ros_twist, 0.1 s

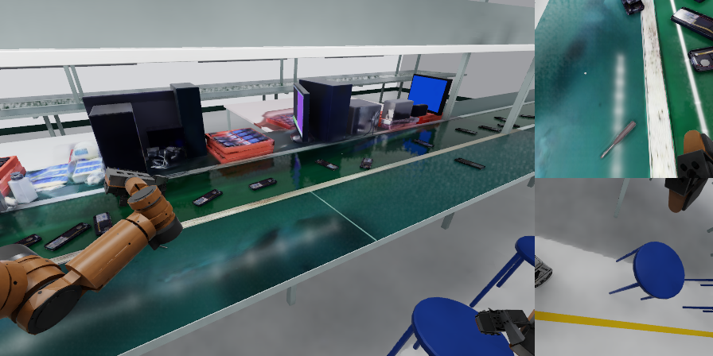R 445 -555 29, 56 -1 -83, 2 100 0, 150, tips -94 -46 167, -184 -207 116, -161 -231 111, -38 -91 42, -19 -109 35. L 832 464 89, -15 12 -98, 35 94 6, 77, tips -94 68 154, -122 148 153, -97 167 151, -37 90 43, -18 109 35. Base. Camera 86 0 600, 89 0 -47, 0 -100 -1

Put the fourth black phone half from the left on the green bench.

right_twist: {linear: {x: 0.000, y: 0.000, z: 0.000}, angular: {x: 0.00, y: 0.00, z: 0.00}}
right_gripper: {position: 0.150}
right_thumb: {thumb_x: 0.000, thumb_y: 0.000, thumb_z: 0.000}
right_index: {index_x: 0.000, index_y: 0.000, index_z: 0.000}
right_middle: {middle_x: 0.000, middle_y: 0.000, middle_z: 0.000}
right_ring: {ring_x: 0.000, ring_y: 0.000, ring_z: 0.000}
right_little: {little_x: 0.000, little_y: 0.000, little_z: 0.000}
left_twist: {linear: {x: 0.000, y: 0.000, z: 0.000}, angular: {x: 0.00, y: 0.00, z: 0.00}}
left_gripper: {position: 0.077}
left_thumb: {thumb_x: 0.000, thumb_y: 0.000, thumb_z: 0.000}
left_index: {index_x: 0.000, index_y: 0.000, index_z: 0.000}
left_middle: {middle_x: 0.000, middle_y: 0.000, middle_z: 0.000}
left_ring: {ring_x: 0.000, ring_y: 0.000, ring_z: 0.000}
left_little: {little_x: 0.000, little_y: 0.000, little_z: 0.000}
cmd_vel: {linear: {x: 0.049, y: -0.012}, angular: {z: -0.09}}
